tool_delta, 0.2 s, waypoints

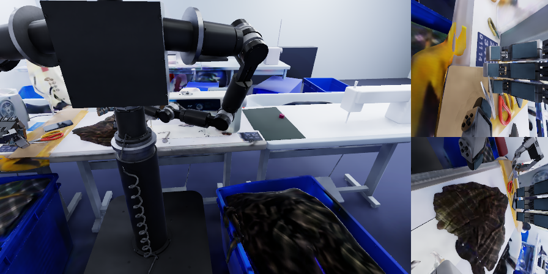R -469 494 1030, -24 97 -2, 47 10 -88, 114, tips -112 -43 143, -160 -172 130, -135 -194 129, -107 -211 121. L -916 590 970, 0 97 23, -74 -16 66, 10, tips -112 71 127, -94 93 120, -63 101 116, -42 122 111. Camera 621, 0 49 87, 100 0 0

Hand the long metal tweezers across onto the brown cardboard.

R500500500500500500499t500500500i500500500m500500500r500500500 L504496514501500500499t500500500i500500500m499501500r500500500
